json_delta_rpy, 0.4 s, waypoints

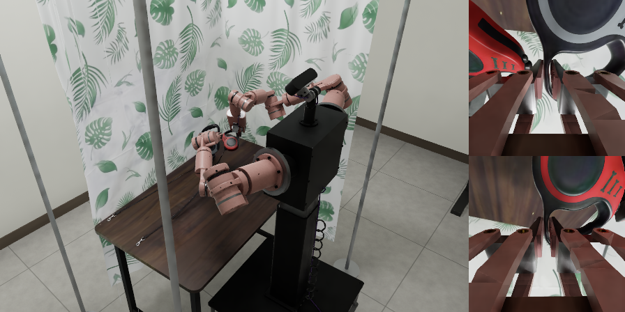R 418 -233 228, 22 -45 -87, 93 36 4, 7. L 509 -181 219, 31 -86 -39, 95 31 7, 9. Camera -590 1210 1295, 48 -67 -56, -81 -58 0

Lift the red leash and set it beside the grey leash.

{"right": {"position": {"x": 0.0, "y": 0.4, "z": -0.5}, "rotation": {"roll": 0.0, "pitch": 0.0, "yaw": -0.1}, "grip": 0.00}, "left": {"position": {"x": -3.1, "y": -2.6, "z": -1.7}, "rotation": {"roll": 0.1, "pitch": -0.1, "yaw": -0.1}, "grip": 0.00}}
